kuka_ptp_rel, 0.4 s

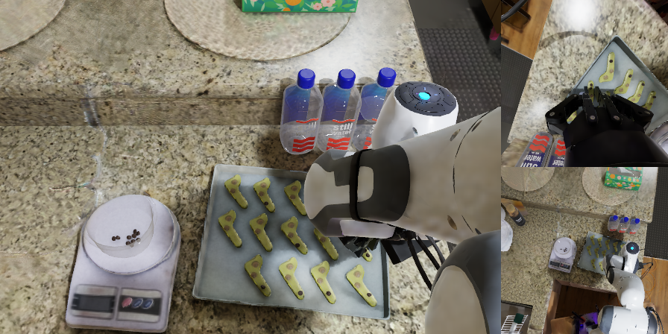R joints -7 2 -15 -147 3 149 -32, 418 -171 24, 0 0 -100, -13 99 0, 21. Camera 90 180 812, 55 -24 -80, -37 -93 2

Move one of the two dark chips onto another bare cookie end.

PTP_REL {A1 0.01, A2 -0.24, A3 0.02, A4 0.09, A5 -0.20, A6 -0.28, A7 0.21}
GRIP(21.1)
